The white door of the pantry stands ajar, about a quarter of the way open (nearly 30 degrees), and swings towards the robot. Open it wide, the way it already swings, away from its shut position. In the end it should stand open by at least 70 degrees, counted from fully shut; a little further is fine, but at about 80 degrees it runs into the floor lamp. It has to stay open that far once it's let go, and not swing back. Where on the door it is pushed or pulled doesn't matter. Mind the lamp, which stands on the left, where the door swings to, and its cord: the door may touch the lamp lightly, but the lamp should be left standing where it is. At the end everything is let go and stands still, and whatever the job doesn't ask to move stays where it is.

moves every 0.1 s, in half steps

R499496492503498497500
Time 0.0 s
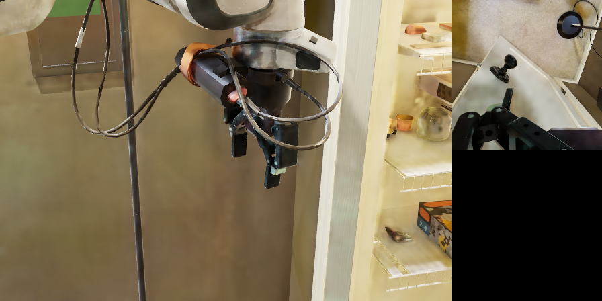C524 R509591427494599508453490588085e412533356

R500494483506494493500
R499484461516486485500
R499474440525480477500
R499462418537472468500
R498452404547464462500
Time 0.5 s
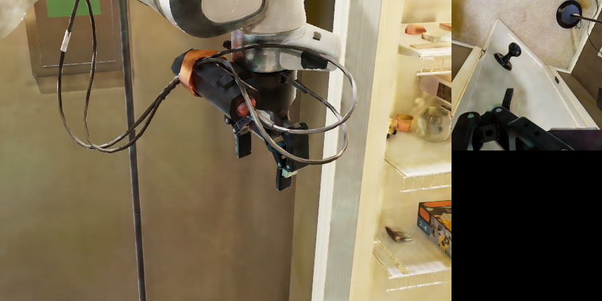C524 R512588421501599516446487583085e407534352

R500450403551460456500
R503450410552458453500
R511454426554458452500
R522454442554456452500
R536456455552456453500
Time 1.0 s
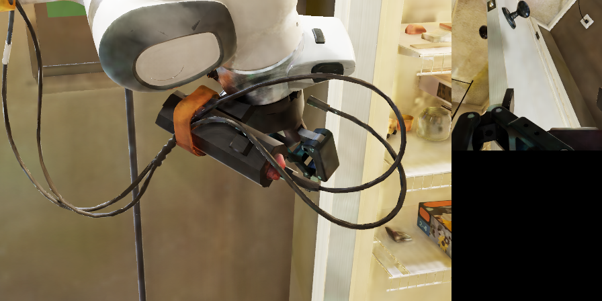C524 R516578403519586547424483562085e391541336

R548454463552456453500
R559450476552456453500
R569448485552456453500
R571450495547460457500
R572450501541466462500
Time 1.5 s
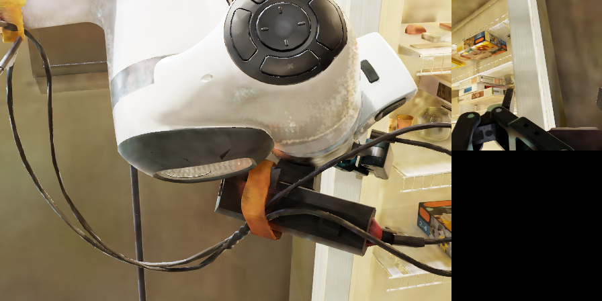C524 R528570396522558578406492533085e397545321

R561454506530474468500
R552460507523482476500
R537470507513488484500
R526478505506494489500
R519482503503498492500
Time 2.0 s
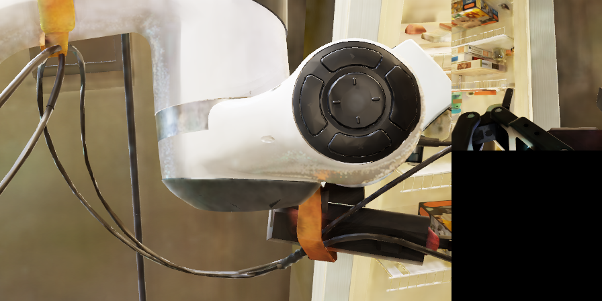C524 R534567397520547586403498523085e404546315

R513484501502498495500
R513486501
R513486501
R512490502
R509494501
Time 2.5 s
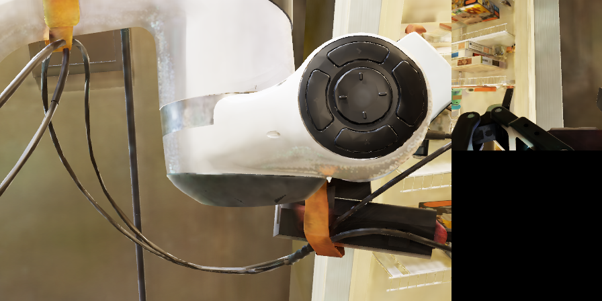C524 R535565397520546587403500523085e405545316

R504498500
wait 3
R496500500
R496500500
R496500500
R496500500
R496500500
R496500500
R498500512
R502500525
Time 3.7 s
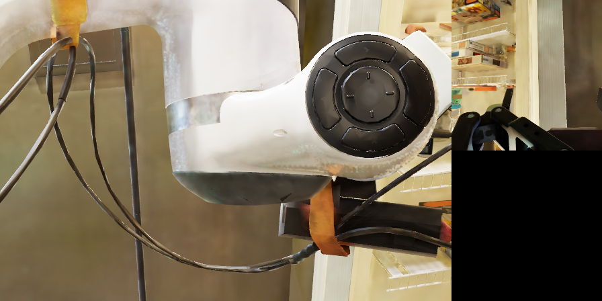C524 R536565397520545587403500523085e406545316

R507500545
R514502561
R518504562497504499460
R523504557497504499460
R521504541497506499460
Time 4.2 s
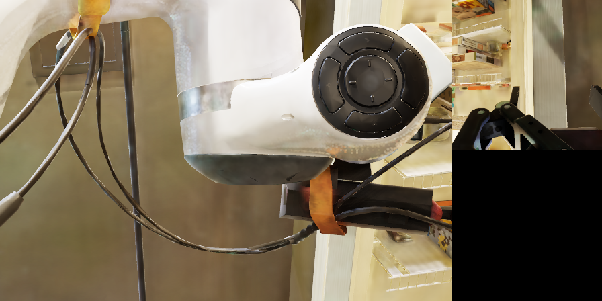C524 R536565407518545588402500520068e409544317

R519502527497506499460
R510500515497508499460
R501498508499508498460
R480498510499512498460
R455500516500514500463
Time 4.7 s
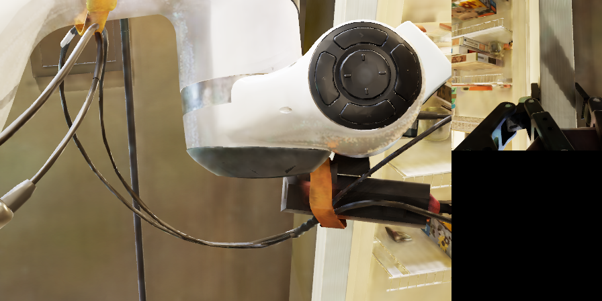C524 R537565409519545587402500521036e410543318

R425500522500520500465
R400500530500526500465
R370500542500532500465
R346498552501536502490
R332498564503538501490
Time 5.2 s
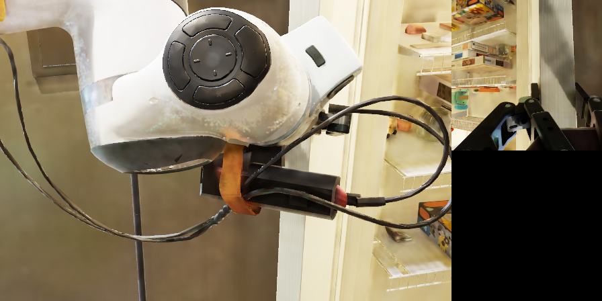C524 R520565413531546583406501535036e390550318

R323498574502538499490
R324498582504540498490
R327498590504540498490
R336496597506540498490
R346496599505538496490
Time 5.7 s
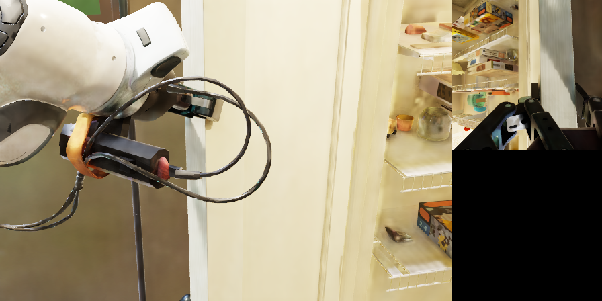C524 R492565425546548575415500552036e364567321

R358496603505540496490
R369496603505540496490
R382496604505540496490
R389496605505540496490
R397496609503540497490
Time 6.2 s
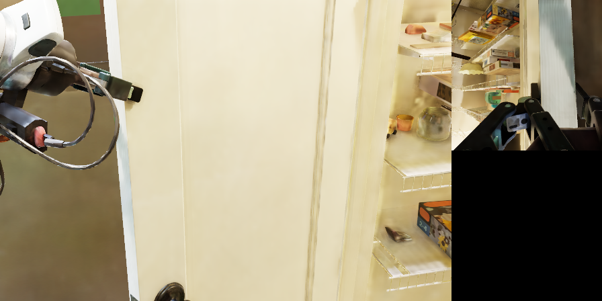C524 R463565447562546563429500571036e348586331

R402496611501540497490
R415496604499536498490
R427496597498534496490e474528590
R444498579498530496490e485510571
R457498565498526496490
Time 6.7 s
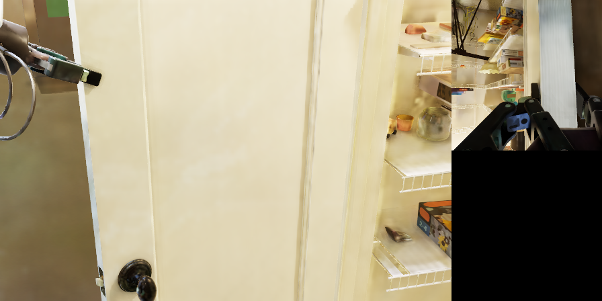C524 R446565466573545551443500582036e341593346

R473498545497520499490
R484498530497516499490
R495498515497512499490e503484514
R502498506497510499490e504484505
R504498500497508499490
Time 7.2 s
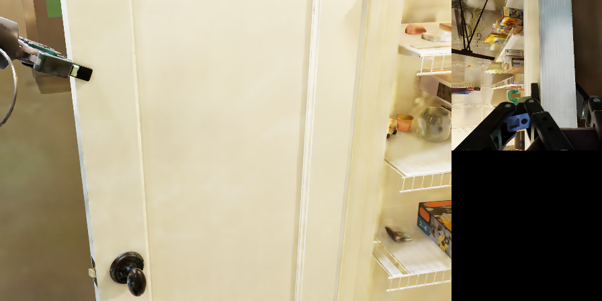C524 R443565472575545548447500585036e341593350

R507498497497508499490
R507498497499506498490
R507498497499506498490
R507498497499506498490
R507498497
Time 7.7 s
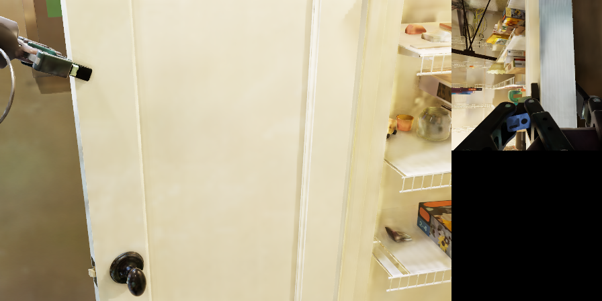C524 R443565472576546546448500585036e341591350

R507498497
R507498497
R507498497
R507498497
R507498497
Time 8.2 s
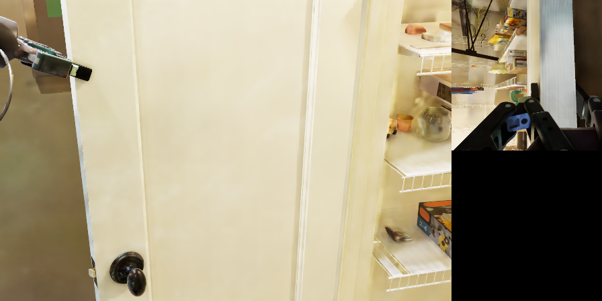C524 R443565472577546545449501586036e341591350

R500496494502502499540
R492494490502502499540
R469486478502502499540
R446482468500500500540e503512454
R425482459498498501533e506514435
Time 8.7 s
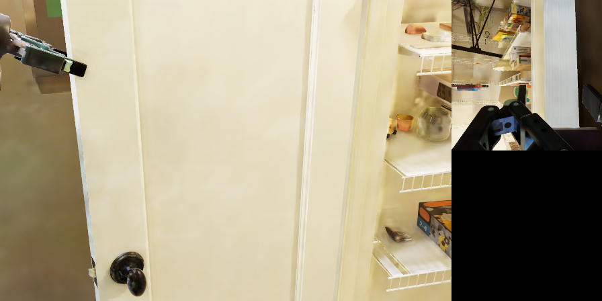C524 R440562469579544543451501587064e341592348

R413486455499496503525
R423494464500494504516
R441500472500496504507
R466506486e510496461
R484510493e509490475
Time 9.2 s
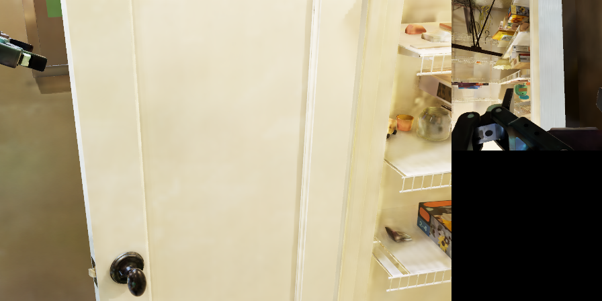C524 R430558463579543544451500587085e342594339

R491514499
R491518504496494506500
R491520506496494506500
R491520506496494506500
R491518506496494506500
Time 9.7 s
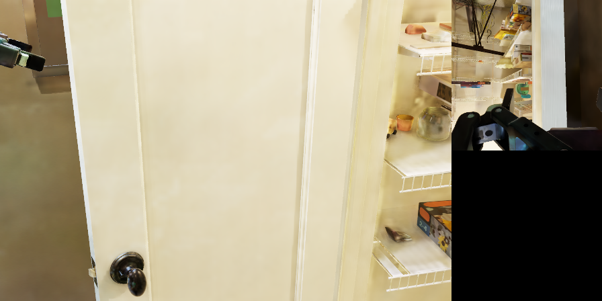C524 R429558462579543544451500587085e343594338

R494516507498494505500
R495512504
R499508503
R501504502
hold
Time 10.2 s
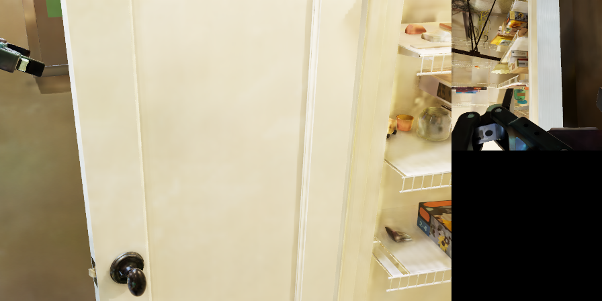C524 R429560463577546545450500586085e344592336

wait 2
R501496502
R501496502
R501496502
R503496501
R503496501
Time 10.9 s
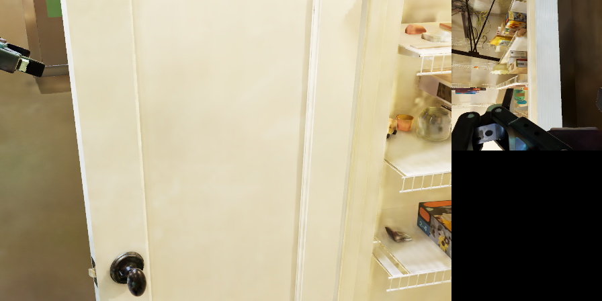C524 R428560463576546545449500586085e344592336

R504496498
R504498498
R504498498
hold
hold
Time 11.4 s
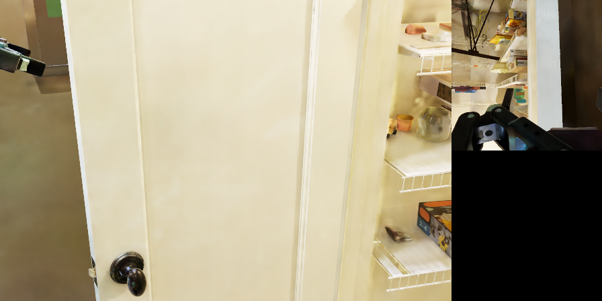C524 R429560463577546545449500586085e344592336

hold
hold
hold
hold
hold
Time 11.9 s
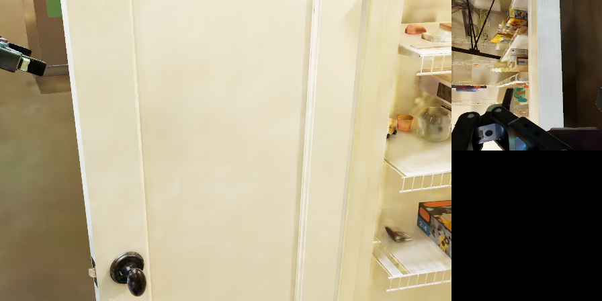C524 R429560463577545545449500586085e343593337

hold
hold
hold
